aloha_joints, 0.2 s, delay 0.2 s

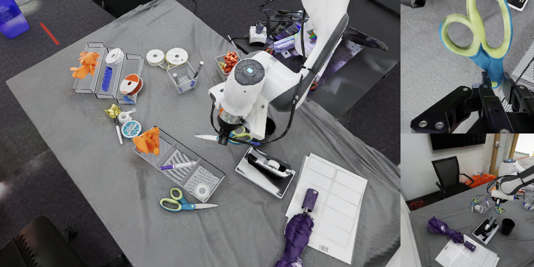R joints 31 30 -23 -110 9 142 58, 637 88 137, 8 -7 -99, 82 58 2, 21. Camera 955 340 950, -30 -34 -89, -75 66 0
[0.545, 0.530, -0.408, -1.924, 0.158, 2.485, 1.007, 0.24]

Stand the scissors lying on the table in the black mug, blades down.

[0.462, 0.385, -0.334, -1.999, 0.324, 2.297, 0.881, 0.00]
